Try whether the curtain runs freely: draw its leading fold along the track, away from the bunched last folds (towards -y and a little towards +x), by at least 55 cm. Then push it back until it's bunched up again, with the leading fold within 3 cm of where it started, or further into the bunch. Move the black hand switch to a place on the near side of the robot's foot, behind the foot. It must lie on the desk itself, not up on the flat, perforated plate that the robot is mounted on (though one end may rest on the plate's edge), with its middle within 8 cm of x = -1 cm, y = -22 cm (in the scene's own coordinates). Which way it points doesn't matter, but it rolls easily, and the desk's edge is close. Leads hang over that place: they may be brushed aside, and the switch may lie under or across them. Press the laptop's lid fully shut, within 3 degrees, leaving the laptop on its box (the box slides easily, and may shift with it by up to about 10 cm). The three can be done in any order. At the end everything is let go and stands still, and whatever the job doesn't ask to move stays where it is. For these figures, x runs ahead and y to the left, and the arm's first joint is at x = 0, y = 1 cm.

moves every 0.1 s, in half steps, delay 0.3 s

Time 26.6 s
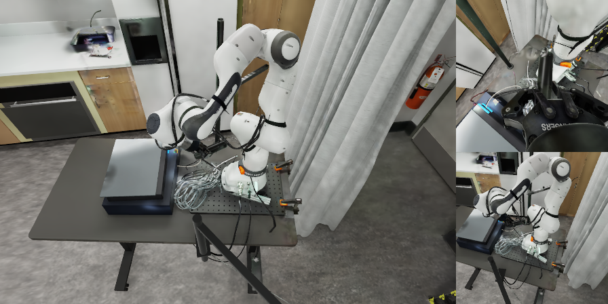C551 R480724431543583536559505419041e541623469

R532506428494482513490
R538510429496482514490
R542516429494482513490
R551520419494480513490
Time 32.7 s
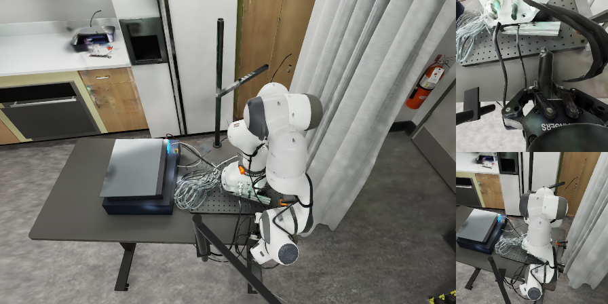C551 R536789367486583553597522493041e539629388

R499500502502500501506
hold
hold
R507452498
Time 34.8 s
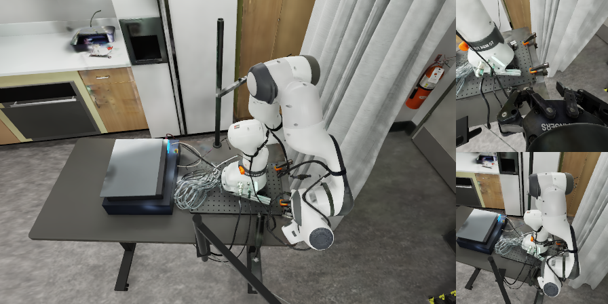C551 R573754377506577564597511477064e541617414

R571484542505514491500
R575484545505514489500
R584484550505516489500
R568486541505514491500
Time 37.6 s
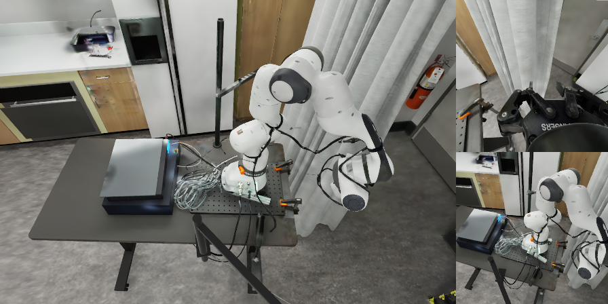C551 R646741422545548575586500448064e553618420

R562502540502512499500
R566500541504512499500
R572498549505514497500
R560502537502512499500
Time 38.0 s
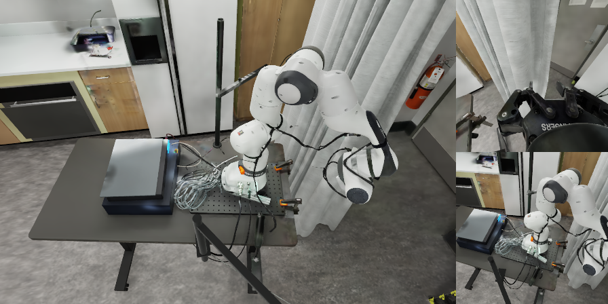C551 R655739430549544575584500446064e555619420

R559504543502510501500
R560504545502510501500
R565504551502512501500
R555506542501512502500
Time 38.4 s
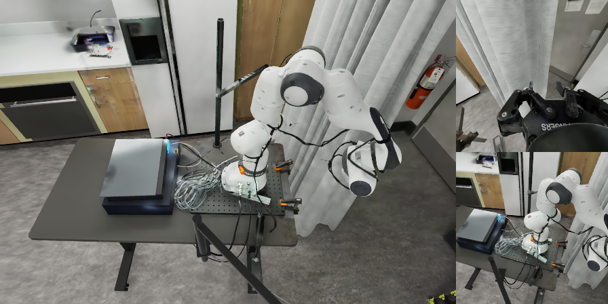C551 R663737438552540576583500444064e558620420

R548510538499510502500e520510487
R542512530499510502500e519510484
R537512525499510502500
R533514517499508502500
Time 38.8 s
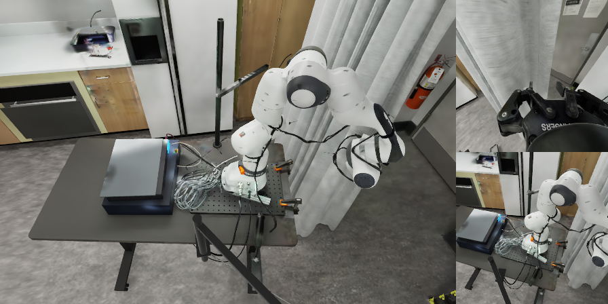C551 R671735447554537576582500442064e561621420

R528514510499508504500
R524514504497508503500
R522516504497510503500
R519516505497510503500
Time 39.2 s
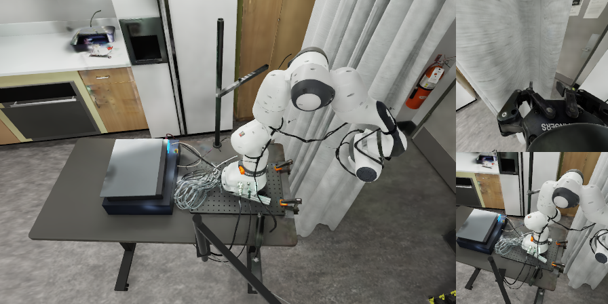C551 R676734453554537576581500442064e563622419

R517516507497508503500
R517516507497508503500
R514516502495508503500
R511518497495508503500
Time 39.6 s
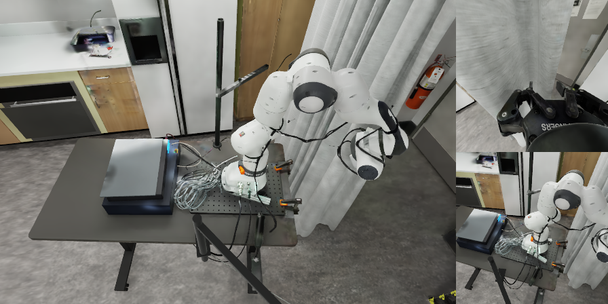C551 R678734455555536576581501441064e564622418

R508518494495508503500
R506518491495508503500
R505518491495506503500
R505518491495506503500
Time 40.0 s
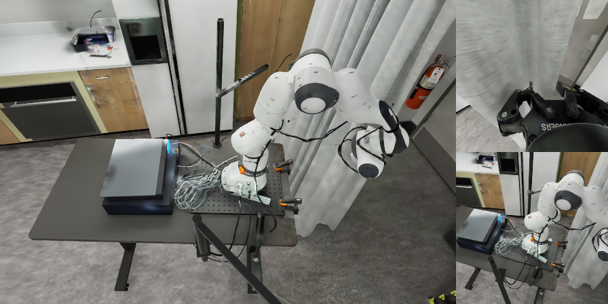C551 R679734457555536576581501441064e565623418

R504514493495506503500
R504510495
R501504496
hold
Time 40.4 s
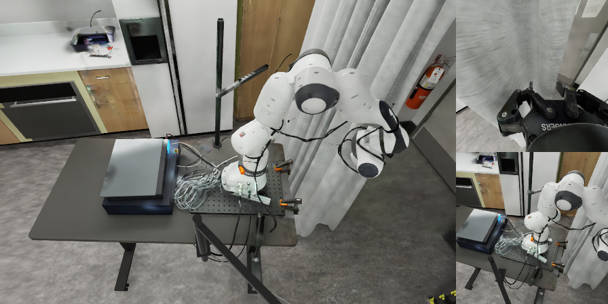C551 R680735457555537575580501440064e565623418

hold
hold
R499498498501498498460
R499498498501500498460
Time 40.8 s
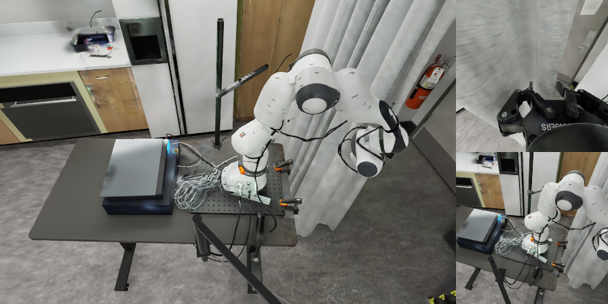C551 R680736456556538573579501438064e565623418

R498498499501500498460
R498498499501498498460
R498498501502498501460
R498498501502498501469
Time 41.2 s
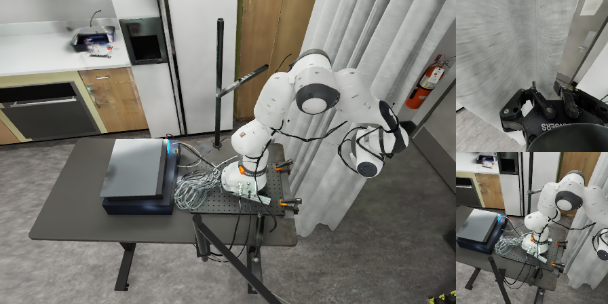C551 R680736456557538573579500438046e565623418

R497498503502498501479
R498500501502498501489
R501500473502504501492
R507498444504510501492
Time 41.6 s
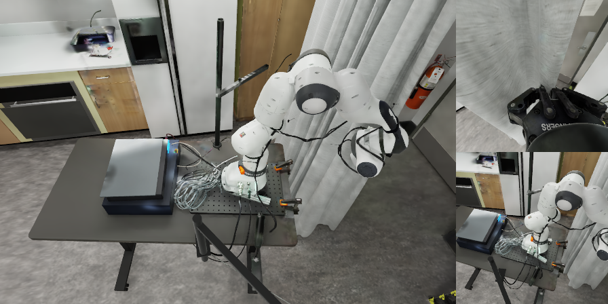C551 R680736456557538573579500438010e565623418

R511498414503516503492
R509500420503516503492
R508502411503518503492
R506506408505518505492
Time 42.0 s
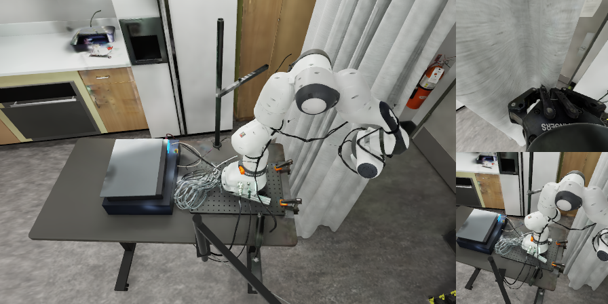C551 R681736453558538572578499437008e565623418

R506508400505520505492
R502510418504518507492
R503512414506518508492
R506514410506520508492
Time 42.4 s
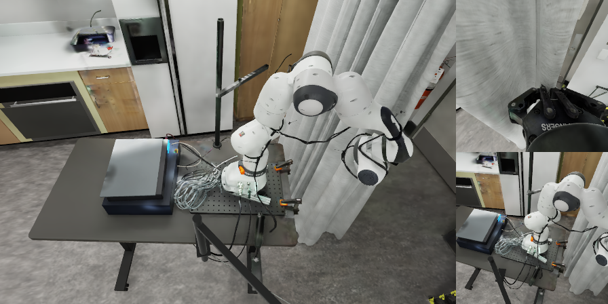C551 R684734441564537568573498432008e564623416

R508514401506522508493
R509514415506518508493
R510516411506518508493
R513516408508520508493
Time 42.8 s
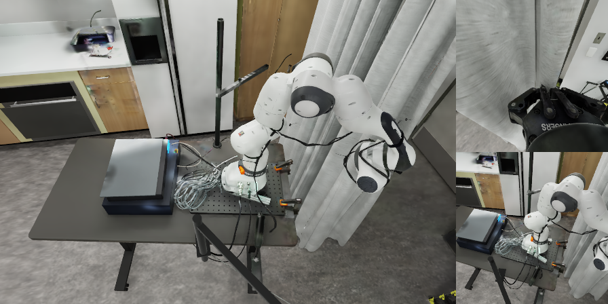C551 R685734430569536563568498427008e564623414

R515518398508522508493
R513518414508518508493
R515518409508520510493
R515516407508520510493
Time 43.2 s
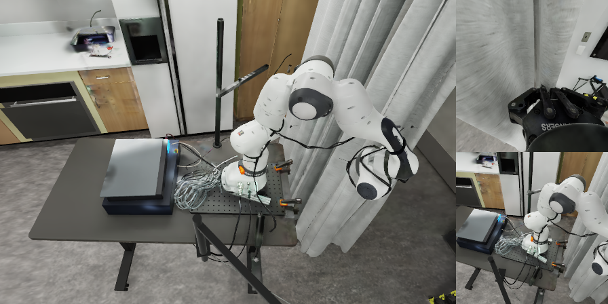C551 R686733418574536558562499422008e563624411

R518516395506522510493
R515516413506520510493
R515516407506520510493
R516516405506520510493
